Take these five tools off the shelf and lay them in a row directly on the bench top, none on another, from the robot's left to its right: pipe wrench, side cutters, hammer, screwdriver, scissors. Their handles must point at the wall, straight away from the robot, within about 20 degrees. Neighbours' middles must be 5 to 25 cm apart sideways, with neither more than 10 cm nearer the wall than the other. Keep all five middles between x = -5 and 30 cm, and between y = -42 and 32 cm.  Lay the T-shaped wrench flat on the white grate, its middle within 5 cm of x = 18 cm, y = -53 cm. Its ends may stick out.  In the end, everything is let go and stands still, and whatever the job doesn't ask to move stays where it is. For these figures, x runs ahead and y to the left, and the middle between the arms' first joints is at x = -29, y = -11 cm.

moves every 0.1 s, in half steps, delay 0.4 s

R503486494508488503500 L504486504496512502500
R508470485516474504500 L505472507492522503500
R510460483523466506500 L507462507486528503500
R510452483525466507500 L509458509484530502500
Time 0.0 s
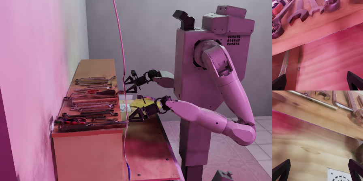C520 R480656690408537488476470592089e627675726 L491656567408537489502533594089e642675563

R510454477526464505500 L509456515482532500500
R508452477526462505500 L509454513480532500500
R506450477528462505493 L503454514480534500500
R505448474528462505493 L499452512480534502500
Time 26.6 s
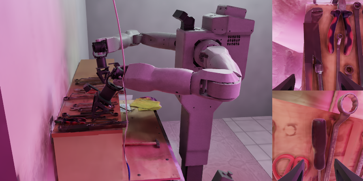C520 R454627627515597481530477407046e494581734 L451628521444582491486502599063e582587484

R495502491 L493488489
R498500496 L496496496
L498496498
L498496500
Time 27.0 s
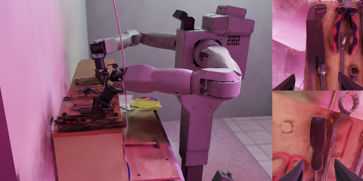C520 R452628625518597481534476409046e493580731 L451630519445583491484501599063e582586484

hold
hold
L498496500
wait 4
R514508503502502502500 L486510501500500500493
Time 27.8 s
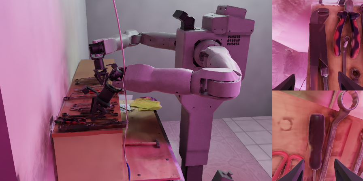C520 R452628624518596481536475410046e493580730 L450629518444582490484500599063e582585484

R527516507502504502500 L472520499500500498493
R535522510502506500500 L464528498500500496493
R533528515504508500500 L466536503
R527530515504508500500 L474544501499502494500
R525532511502506500500 L480548500499502494500
R514540503 L488546501
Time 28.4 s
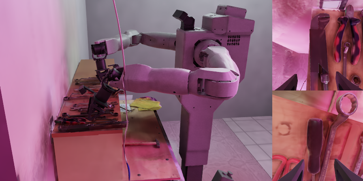C520 R455629624517597482535477409046e493581731 L446629517444582491483500599056e579586485

R506544499 L498546500
R504536496 L504540498
R502528498 L504532498
R500520496e500524496 L502522500
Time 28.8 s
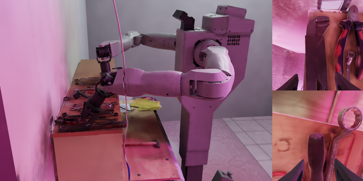C520 R460634626515597482531478408046e495584735 L440636517445583491484500599054e573587487

R500516496e501524494 L502520500
R502516496 L502518498
R502512498 L504518498
R500506498502502500460 L504512498500498498460
